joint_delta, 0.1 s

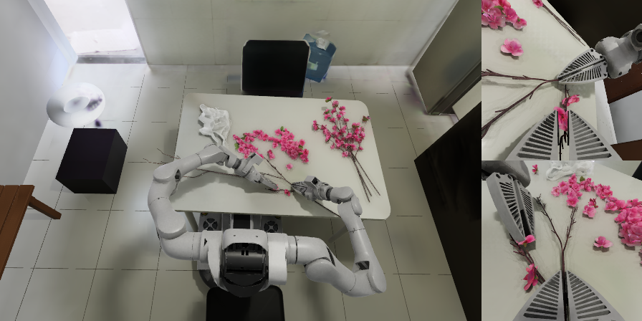R joints -117 -50 23 -123 14 -33 54, 427 -270 24, 46 52 -72, 81 -58 10, 4. L joints 21 31 87 -78 -81 40 -38, 414 -164 40, -23 -83 -51, -73 -20 65, 15. Camera -183 28 1367, 49 -1 -87, 3 -100 2

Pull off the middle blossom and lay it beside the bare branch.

R500500500500500500500496 L482522494477491519498485
